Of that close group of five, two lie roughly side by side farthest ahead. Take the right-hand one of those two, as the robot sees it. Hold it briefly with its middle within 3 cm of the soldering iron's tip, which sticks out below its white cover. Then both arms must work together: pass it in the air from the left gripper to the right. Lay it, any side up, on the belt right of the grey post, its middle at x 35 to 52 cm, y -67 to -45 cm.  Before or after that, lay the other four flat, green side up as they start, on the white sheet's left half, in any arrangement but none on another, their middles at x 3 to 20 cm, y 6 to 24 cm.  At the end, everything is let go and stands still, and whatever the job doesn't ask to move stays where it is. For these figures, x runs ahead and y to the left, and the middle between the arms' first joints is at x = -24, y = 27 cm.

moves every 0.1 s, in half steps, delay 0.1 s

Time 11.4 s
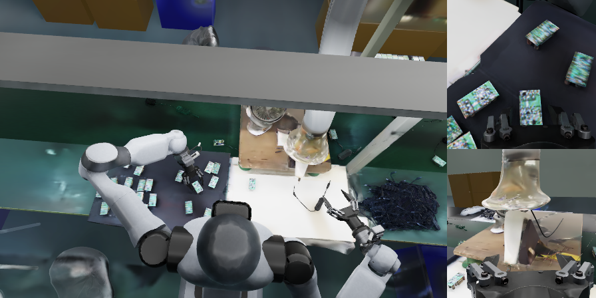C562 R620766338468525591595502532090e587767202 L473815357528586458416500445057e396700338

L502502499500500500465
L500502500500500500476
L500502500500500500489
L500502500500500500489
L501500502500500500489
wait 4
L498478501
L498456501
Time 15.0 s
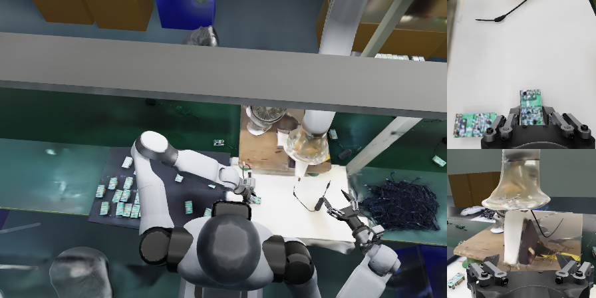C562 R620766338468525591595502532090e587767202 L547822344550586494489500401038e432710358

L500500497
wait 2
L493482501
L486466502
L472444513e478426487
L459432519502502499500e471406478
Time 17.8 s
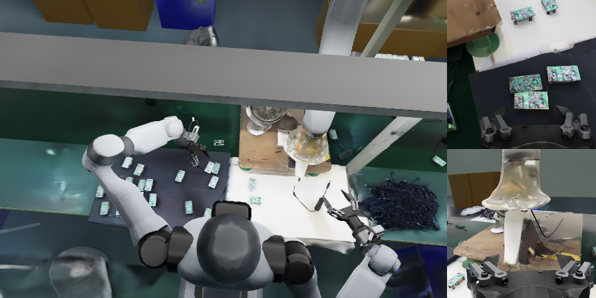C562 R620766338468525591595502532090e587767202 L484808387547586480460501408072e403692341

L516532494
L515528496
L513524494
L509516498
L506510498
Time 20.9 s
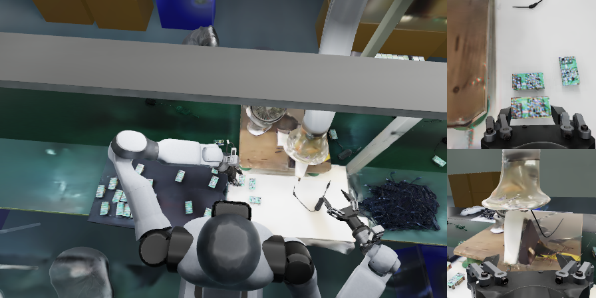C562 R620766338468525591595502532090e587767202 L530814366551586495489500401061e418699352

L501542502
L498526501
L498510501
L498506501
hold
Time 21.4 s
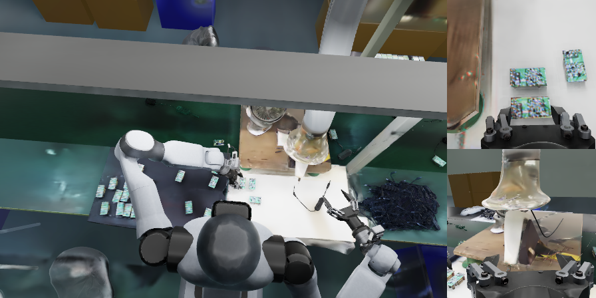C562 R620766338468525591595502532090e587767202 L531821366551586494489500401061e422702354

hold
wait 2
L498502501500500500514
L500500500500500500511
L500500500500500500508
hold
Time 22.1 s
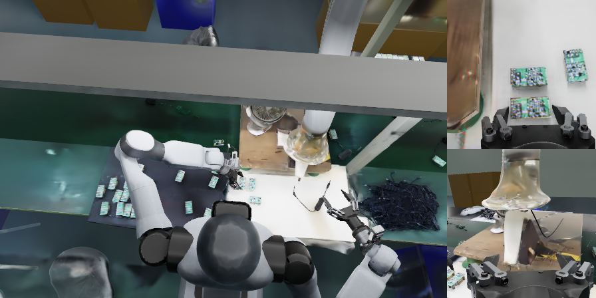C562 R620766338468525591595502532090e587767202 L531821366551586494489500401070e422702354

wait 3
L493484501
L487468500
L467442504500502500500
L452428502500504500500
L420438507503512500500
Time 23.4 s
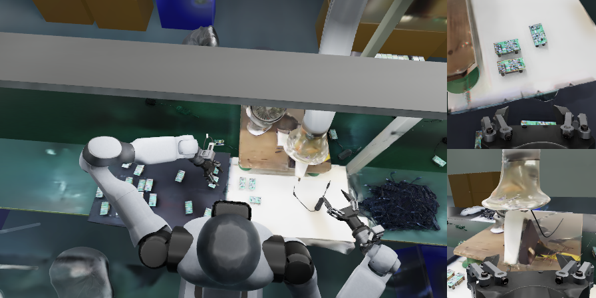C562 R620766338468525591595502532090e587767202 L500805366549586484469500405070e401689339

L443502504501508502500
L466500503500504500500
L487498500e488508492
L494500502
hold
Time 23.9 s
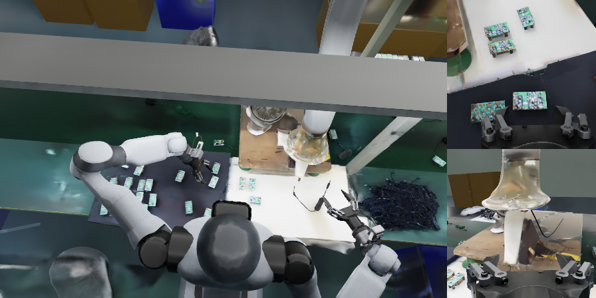C562 R620766338468525591595502532090e587767202 L489806367547586482463500407070e395689334

hold
hold
L509514498
L517528496500502500500
L521534490
L519532492
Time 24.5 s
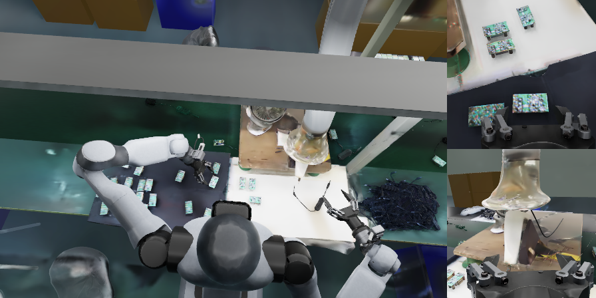C562 R620766338468525591595502532090e587767202 L491810366547586481463500407070e397691336

L515528493
L512524495
L509516498
L507510499
L506504500502500499479
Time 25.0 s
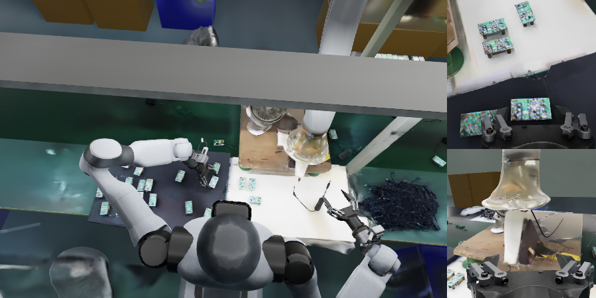C562 R620766338468525591595502532090e587767202 L494815365547586481463500407070e399694339

L503502500502500499479
L502500499500500500486
L502500499500500500490
L502500499500500500490
L502500499500500500490
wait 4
L500480500
L498460501
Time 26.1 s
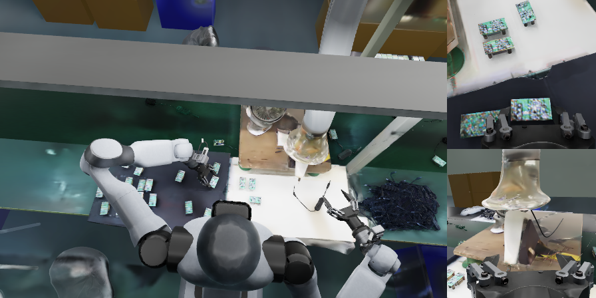C562 R620766338468525591595502532090e587767202 L494815365547586481463500407061e399693339

L503436500
L509424495500498500490
L542448478502490499490
L567480462502484499490
L592500433497482500490
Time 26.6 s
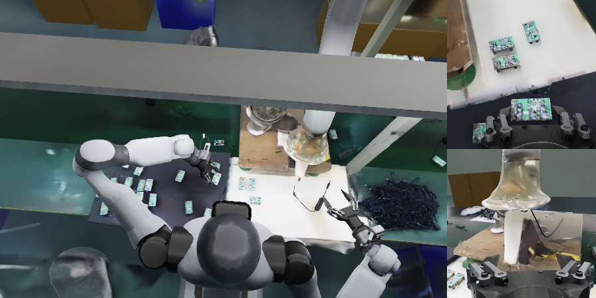C562 R620766338468525591595502532090e587767202 L499803363548586485469501405061e398689336

L607506425499478498490
L606516421499482498490e548536548
L599526425497484500490
L571544451497490500490
L544560468499496498490
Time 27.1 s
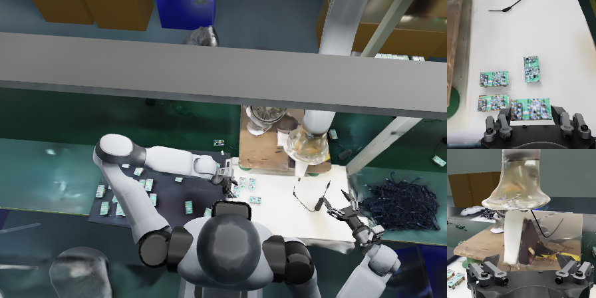C562 R620766338468525591595502532090e587767202 L524807348550586494488501401061e409695346

L522566492e551522530
L513564494e550512526
L498548504
L497530503
L498512504
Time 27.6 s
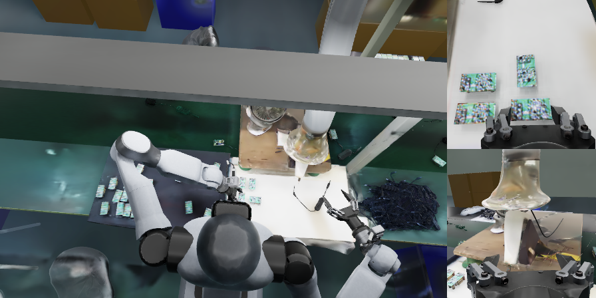C562 R620766338468525591595502532090e587767202 L529820345551586495489500401061e419701353

L500504503e507494502
Le507492502
L498502504
L495502504
L498502504
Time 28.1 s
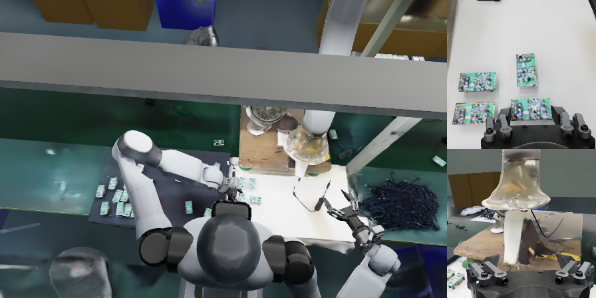C562 R620766338468525591595502532090e587767202 L530821345551586495489500401061e420701353

L498500504
hold
hold
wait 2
L500500500500500500514
L500500500500500500511
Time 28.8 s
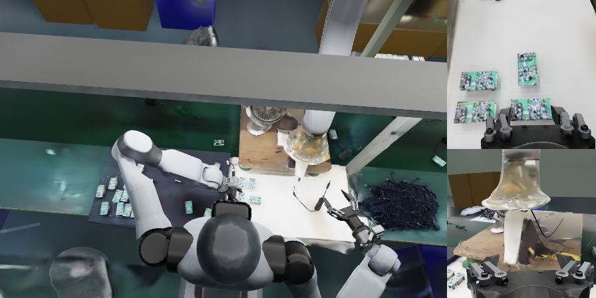C562 R620766338468525591595502532090e587767202 L529821345551586495489501401062e420701353

L500500500500500500508
hold
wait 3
L492480499
L483458501
L468440514498484501500
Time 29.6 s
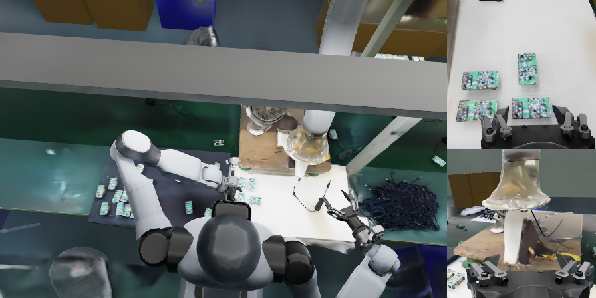C562 R620766338468525591595502532090e587767202 L528819345551586495489500401070e418699352

L456432529498468504500
L455446540497456505500e459454464
L458464546497448505500e475460474
L451482547498444507500
L451488544498444507500
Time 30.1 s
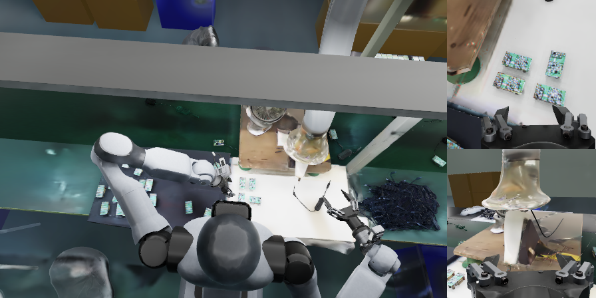C562 R620766338468525591595502532090e587767202 L516807356546588511527497404070e408690344

L455490543495446507496e498482491
L459490548497444505500e507476496
L453498550498444507493
L453502547496446508495
L456502550496444508492
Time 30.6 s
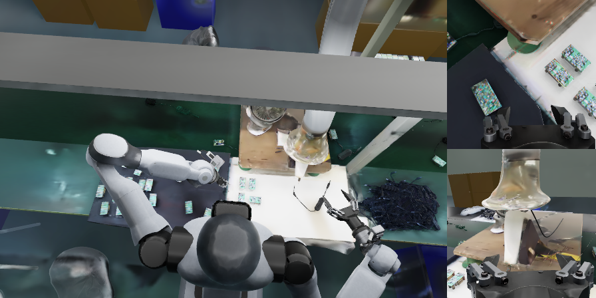C562 R620766338468525591595502532090e587767202 L503806368529592528573497432065e407687342

L459500550497444505494
L465502540497456505494
L473502533498466504500
L487500519500480503500
L495500510498490501500e495522504
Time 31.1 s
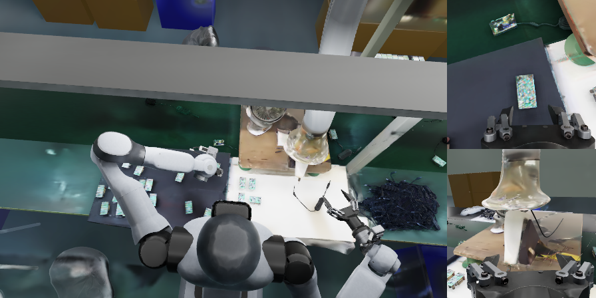C562 R620766338468525591595502532090e587767202 L493806378512593533594500467056e409688344

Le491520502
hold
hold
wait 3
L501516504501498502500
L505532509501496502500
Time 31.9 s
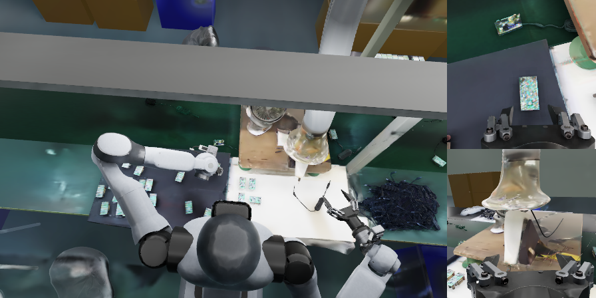C562 R620766338468525591595502532090e587767202 L493807379510594533595500470056e409691345

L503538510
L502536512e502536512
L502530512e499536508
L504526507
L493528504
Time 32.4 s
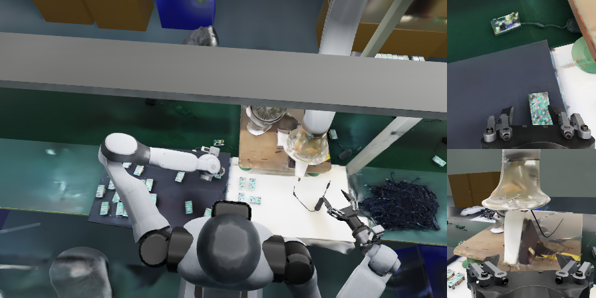C562 R620766338468525591595502532090e587767202 L496813382511593534596499471056e411697348

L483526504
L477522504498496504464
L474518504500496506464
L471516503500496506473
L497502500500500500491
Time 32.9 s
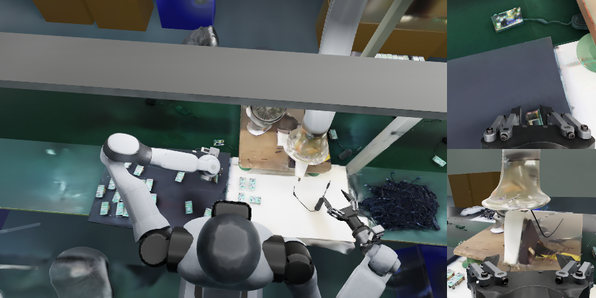C562 R620766338468525591595502532090e587767202 L494816382510594534596500472027e411699349

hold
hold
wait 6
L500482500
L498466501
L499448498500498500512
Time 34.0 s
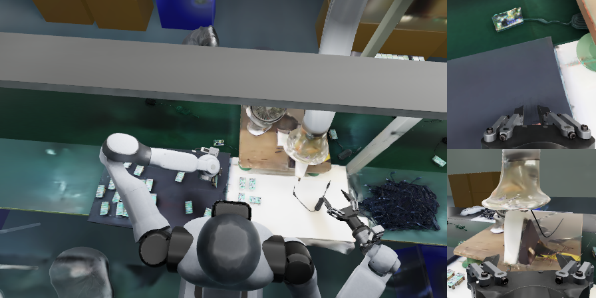C562 R620766338468525591595502532090e587767202 L494815382510594534596500472022e411698348

L499438493500496500512
L498456467502490499516e481502490
L496480443502482499510e485524497
L497500416497478500512
L497502413497478500508
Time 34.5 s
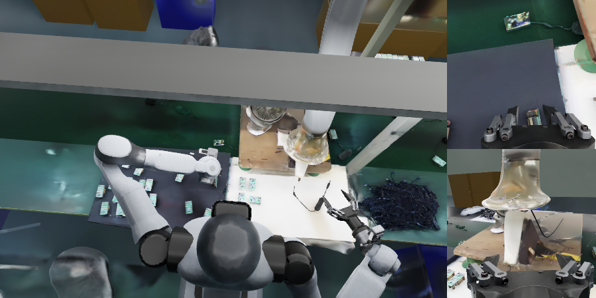C562 R620766338468525591595502532090e587767202 L492805374506593536599501483041e407696346

L498502436497486500507
L499502459498494501500e500526506
L500500484e497522503
L504502492
hold
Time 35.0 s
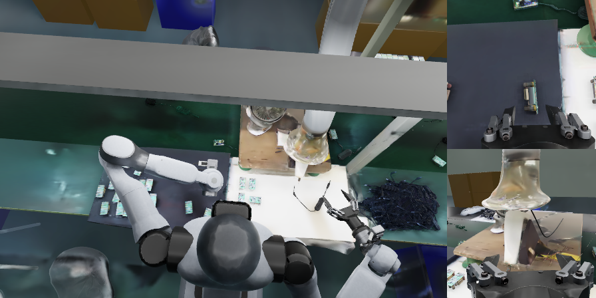C562 R620766338468525591595502532090e587767202 L492806363502594535600501492049e408700347

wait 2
L500508506509496489500
L498518510519496482500
L493530495517496483500
L495530494517496483500
L497532500509498489500
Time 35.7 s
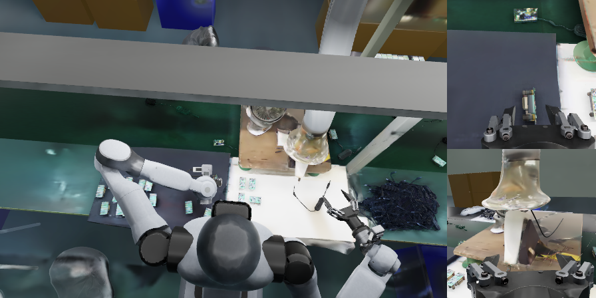C562 R620766338468525591595502532090e587767202 L492808366512587549599489495049e404704345

L497538503
L502530514
L500526513
L502518509
L501512504
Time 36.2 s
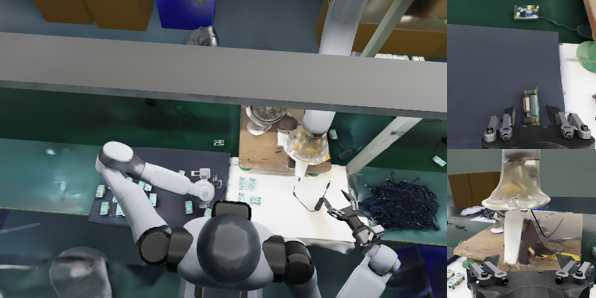C562 R620766338468525591595502532090e587767202 L493815368514585550599486495049e404709346

L501506502500502500462
L500504500500500500462
L497502500498500501473
L497502500498500501489
L497502500500500500489
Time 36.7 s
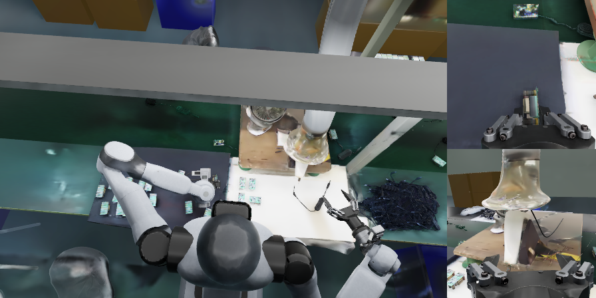C562 R620766338468525591595502532090e587767202 L493816369514585550599487494023e405709346

L498502501500500500489
L499502498
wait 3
R499502498499498498500 L499480496
L499460493
R499504496495494497500 L513432494503506500490
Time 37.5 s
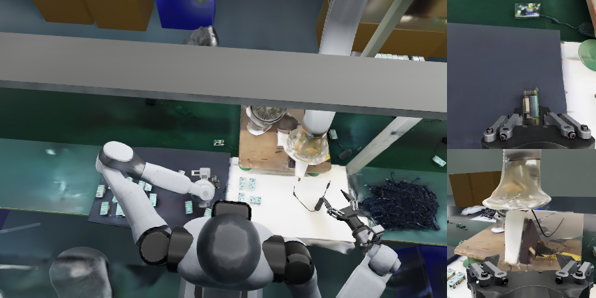C562 R620766338468526591594502533090e588766202 L492814368514586549599487495023e404708346

R499506493493492495500e530462485 L525416492504512499490
R498508491492490494500e535452483 L557436493509530498490
R497514487489488493500 L581464494512544498490
R496514485488484492500 L594484491513552500490
R496514485485482489500 L597490494513554500490
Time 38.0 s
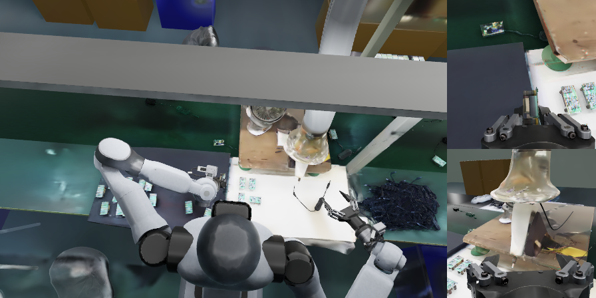C562 R618768336461533586591500541090e595758200 L505802365526583549595488470023e406701346

R496514485485482489500e553434495 L597494494513554500490
R496514483485480489500e553426495 L597492497516554500490
R497520481484480487500 L600496494514556498490
R496518483484480487500 L603496494513556500490e544500521
R494514484485482489500e543434508 L608502498515552496490e552512524
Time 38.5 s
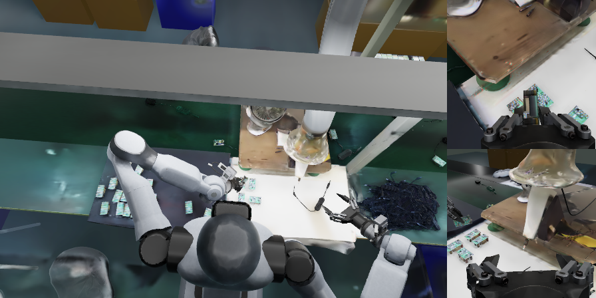C562 R616772332451548573582497557090e607745200 L531801362550578538566494425023e418698352

R496514485485482489500e543426508 L622506496512552490490
R496516483487484490500 L624520492511550485490
R496512485488484492500 L626526498511546483490
R498510488489488493500e527448511 L624538495507540481490
R499506493492490494500e523442509 L625538499508536478490e567586517
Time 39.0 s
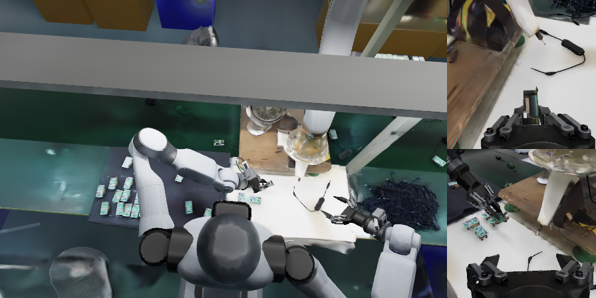C562 R615775328446560559573498569090e616732203 L564804358573567517524498403023e434705358

R499508493493494495500 L602538500506530482490e553584510
R499504496496496498500 L588526502503522482490
R500504497e508466504 L556510505502514487490
R500502497e508458504 L528506505502506496490
R500504497 L511500504
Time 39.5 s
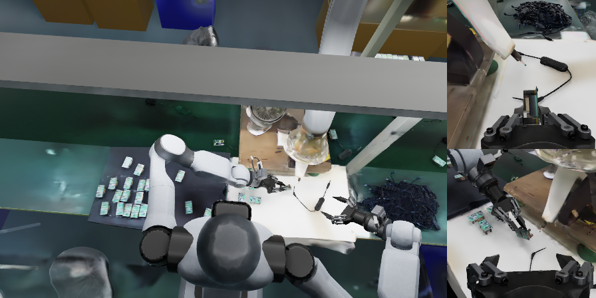C562 R615776327445563555570498572090e619723204 L584811357583556502503499400023e447719361

L506498498
L504496499
L504496499
L504496499
L503496497
L502496499
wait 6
L515500503
L531500505
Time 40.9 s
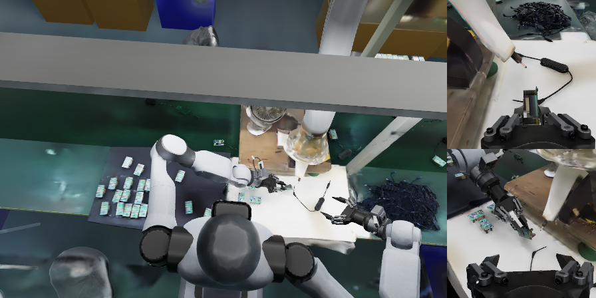C562 R614776327445564554570499572090e620721204 L586811357583555501502500400023e449720361

L544496505
L548492507
L546484505e526518499
L541482502e519518497
L533484501
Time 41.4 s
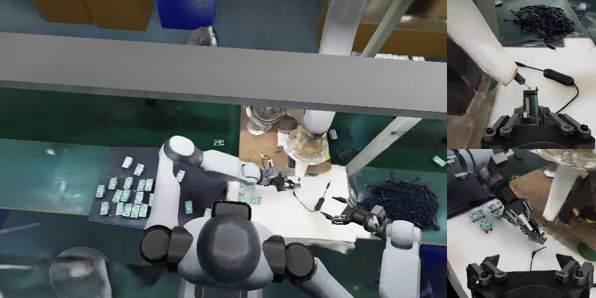C562 R615776327445564554570499572090e620721204 L597809359583556502502500400023e456721361

L526486499
L513494502
L504498502
hold
hold
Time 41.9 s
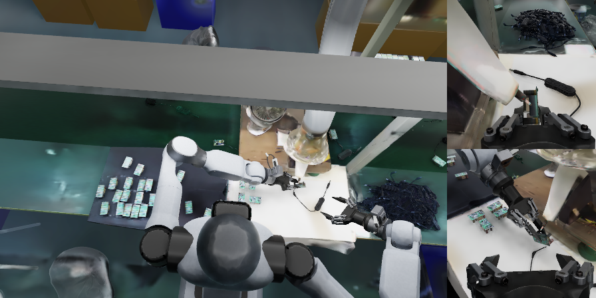C562 R615776327445564554570499572090e619721204 L601806359583555501502500400023e458722360

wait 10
R497500500502498496500 L496504493
R494502500505496493500 L492508488
R482506500514492486500 L483514480
R473510499523490478500e467492467 L477518475500502500490
R459510501531488471491e451496458 L473510471501510502490
R452516496534484466491 L471500472503516503490
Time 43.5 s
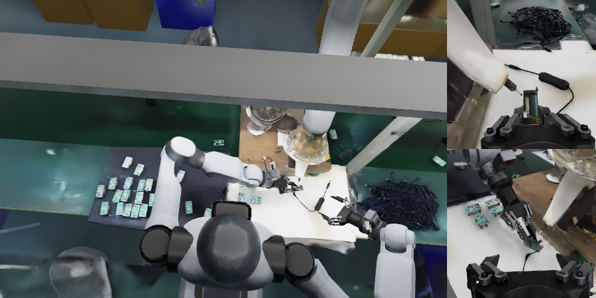C562 R612778328451563560564479574089e614721200 L597809354583556500500500400023e456722361

R445512500537482466489 L470484480503520503490e476480502
R444510502538484465494 L470474483502524506490e474474501
R444510502538484465492 L471466488502526506490
R444510502538482465494 L473460486504530505490
R446510504538484465491 L470464489505530506490
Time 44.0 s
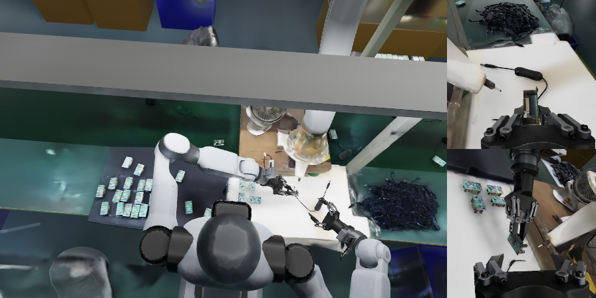C562 R601781328462556574538436567075e596729189 L590804347578560482477500403023e452716361

R446508504538484468494 L469468492505528506490e486476499
R444506505538484468491 L469468492505528506490e486486499
R448508507540484466494 L473464489502528506490
R448506507541484468492 L475464489502526506490
R452506509541486468494e505428475 L478468492504524505490
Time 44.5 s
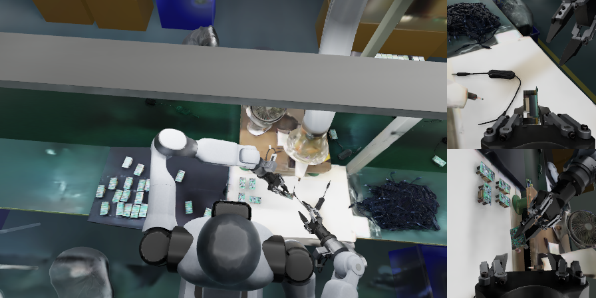C562 R589784329467540586503410543064e570747185 L581796342566565463451500413023e450708361

R446516495533482467493e502444480 L481474493505522503490e497498500
R445516494531482469495e474490494 L485480494503518503490e496508501
R465510496520490483500 L493482495500510500490
R487504500509498495500 L497490500503506500490
R496502501505498496500e530470495 L497492497
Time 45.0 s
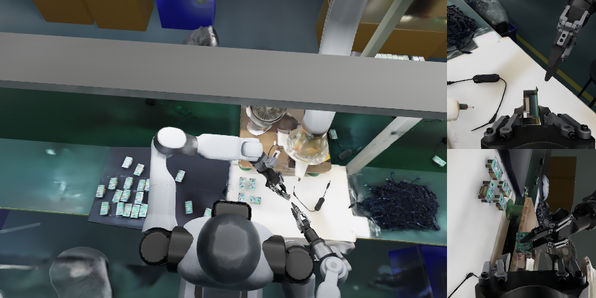C562 R580786329464526590478404519056e567741183 L577791340557568455438500421023e450706361

R496500501e549454493 L499494498500504500490e493518501
R493506495 L499496498e493522501
R496502498 L504496502
hold
hold
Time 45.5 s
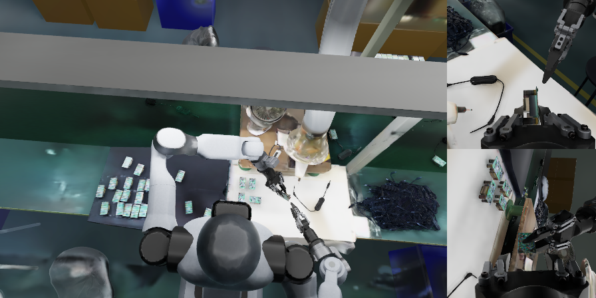C562 R580786329464525590477404518056e573737182 L576791340556569454437500423023e450707361

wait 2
R494504515
R489508530
R484508543e565504515
R482508550503500500500e581500521
R478512537
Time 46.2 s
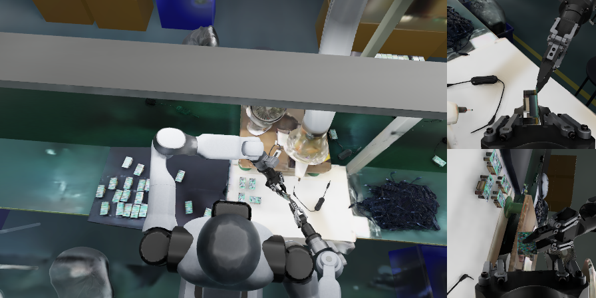C562 R578788336465525590476404517056e579739184 L577790340556569454437500423023e450708361

R485508529
R493504516500500500464e527502511
R498502504500500500464e521492506
R497504497498500501474
R497500500500500500490
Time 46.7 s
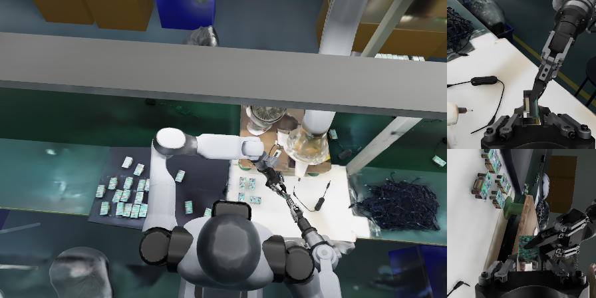C562 R576790341465525590476404517030e587741187 L577790340556568454436500423023e450708361

R497498500500500500490
R497498500500498500490
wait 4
L500502500500500500528
L500502500500500500528
L500500500500500500521
R504502499 L499498498500500500506
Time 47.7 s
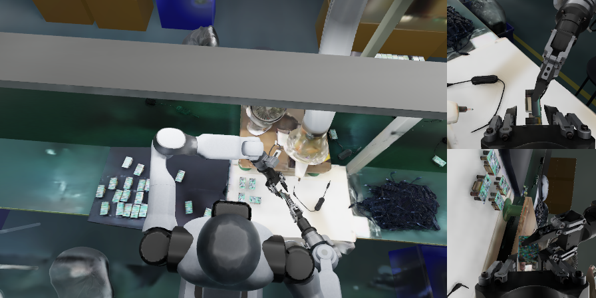C562 R575789340464525590476404517030e588740187 L577791340556569454437500423046e450708361

R503502500
R503502500
R503502500
hold
R518496485 L494490505
R532490470 L486480512
R563488466497512515490 L475464523
R585486467495524531490e512436490 L466454528e459490495
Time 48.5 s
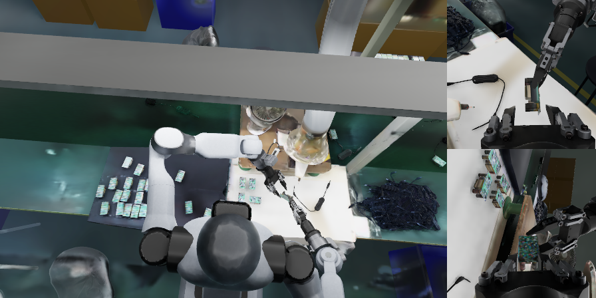C562 R580787337464524590479404517030e587736186 L574788342556569454437500423050e448706360

R591496481491530539490e527440498 L466452531e458492494
R581504494489530543490 L468454527
R578502502492532543490 L477468519
R578500502492532543490 L488478513
R576500504492532546490e524474506 L495490504
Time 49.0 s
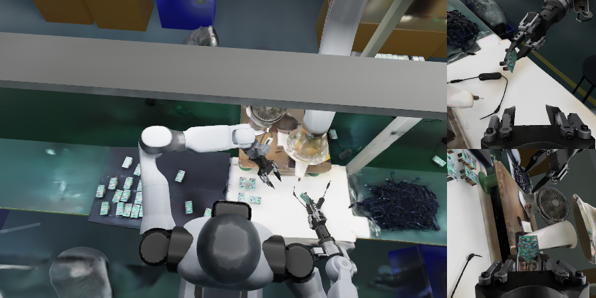C562 R602785335483519597523405523030e590727185 L566779348556569454437500422050e440703359

R576500504492532546490e525472508 L498494501
R575502502491532545490
R578498502492532543490 Le496512501
R579496507492530543490 Le496514501
R585498507492530543490
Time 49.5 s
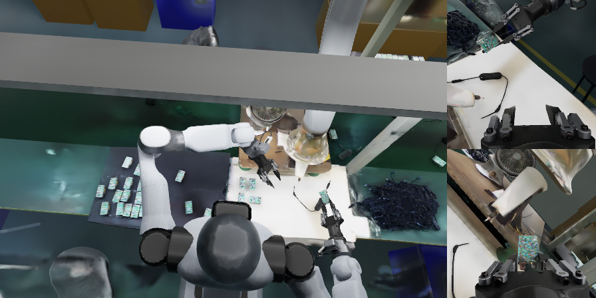C562 R624785336504523597568428514030e596722187 L566777349556569454437500422050e439703359

R591498509493532545490
R596500511493532545490e520514512
R605498516492532543490e528526518
R617494521494532542490
R628496528495528538490
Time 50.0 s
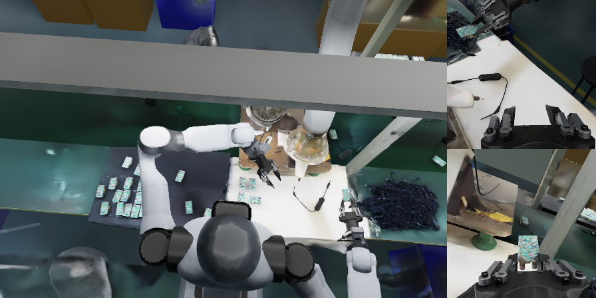C562 R649786339520537591593465493030e604724192 L566777349556569454437500423050e439704359

R638502530496526535490
R642504532496524529490
R641504533497522524490 Le497514500
R617504527497516518490e552524558 Le496516501
R595504522499512514490e541520549
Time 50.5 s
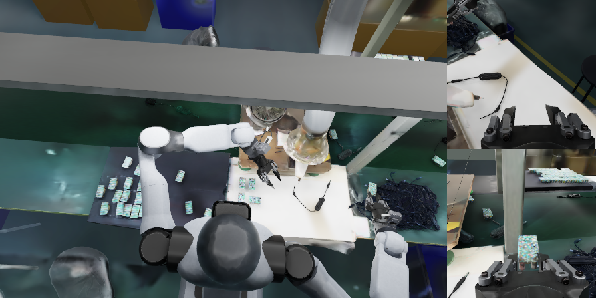C562 R681788347526548584596493474030e619729205 L566778349556569454437500423050e438705359

R560502512499510508490
R531502505498506504490
R511500501
R506498500
hold
